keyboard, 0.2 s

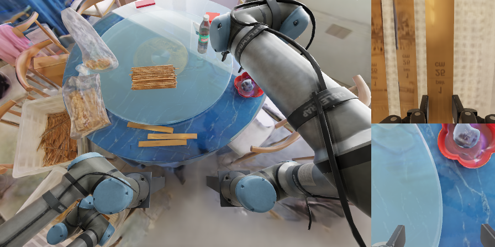R 203 509 458, 1 100 0, 72 0 -70, 88. L -547 1020 -248, 0 100 0, 46 0 89, 30. Camera 763, -1 94 34, 100 1 0

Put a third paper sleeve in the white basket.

L> a1 f15 x30
